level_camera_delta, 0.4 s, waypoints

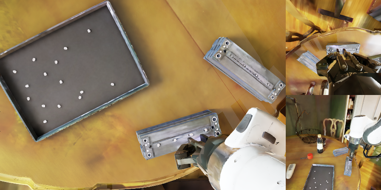R 196 590 -149, 0 100 -3, -98 -1 -22, 22. Camera 681, 15 98 -9, 99 -15 0

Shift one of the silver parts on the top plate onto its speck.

R500527510502494499499
